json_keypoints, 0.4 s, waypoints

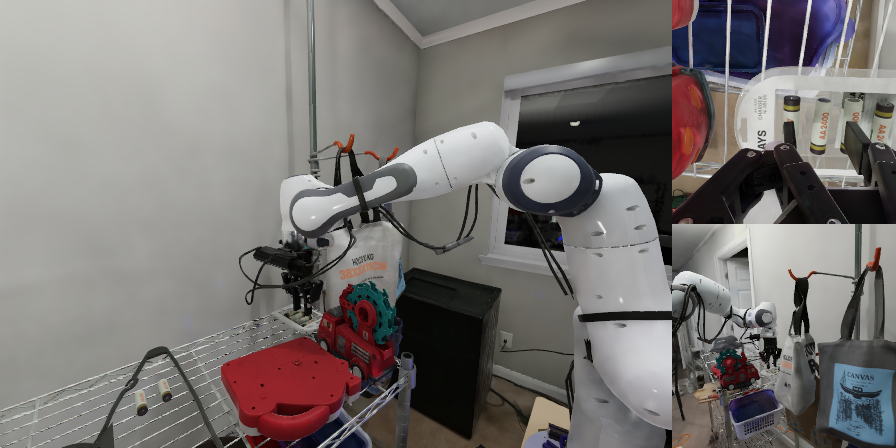R 592 226 43, -2 -1 -100, 100 7 -2, 40. Camera 59 636 385, 70 -70 -17, -71 -71 0
{"arm": {"points": [594.9, 227.3, 163.2, 562.1, 224.4, 44.0, 622.1, 228.3, 42.5]}}

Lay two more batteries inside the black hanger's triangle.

{"arm": {"points": [587.6, 218.6, 156.3, 557.5, 217.8, 36.3, 617.2, 219.7, 36.2]}}
